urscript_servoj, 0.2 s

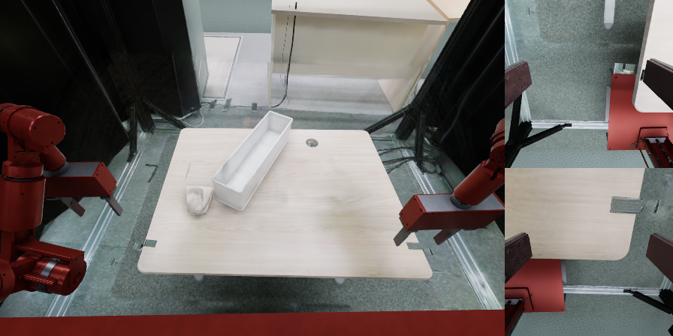R joints 162 -40 -143 -105 83 116 48, 365 -416 100, -1 -3 -100, 1 -100 3, 94. L joints -122 -87 104 -110 -15 139 -22, 451 402 113, 1 -1 -100, 0 -100 1, 94. Torso joints 530. Base. Camera 111 3 667, 66 -1 -75, -1 -100 0
servoj([2.8271, -0.6914, -2.4941, -1.8241, 1.4530, 2.0327, 0.8443]) # right
rq_move(0) # right
servoj([-2.1225, -1.5271, 1.8141, -1.9249, -0.2669, 2.4272, -0.3882]) # left
rq_move(0) # left
set_torso([0.530])
set_base([0.000, 0.000, 0.0000])

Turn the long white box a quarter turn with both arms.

servoj([2.8537, -0.6664, -2.5934, -1.8265, 1.4680, 1.9504, 0.8518]) # right
servoj([-2.0887, -1.5203, 1.8201, -1.9156, -0.2576, 2.3838, -0.3816]) # left
set_torso([0.550])
set_base([0.000, 0.000, 0.0002])
